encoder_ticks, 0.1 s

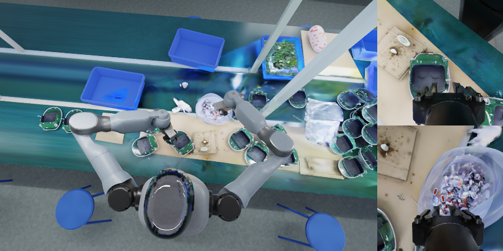R joints -149 -47 103 78 8 -12 -64, 574 -236 88, 12 5 -99, 92 37 13, 24. L joints 139 50 -93 -111 -22 15 63, 323 71 109, -19 -17 -97, -67 74 0, 36. Camera 74 -39 1262, 31 2 -95, 9 -100 1
348,1512,3218,2934,2142,1917,1322,24,3630,2616,987,779,1796,2217,2760,36

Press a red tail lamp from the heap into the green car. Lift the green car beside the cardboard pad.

331,1496,3210,2921,2132,1940,1334,23,3658,2631,996,765,1801,2255,2722,36
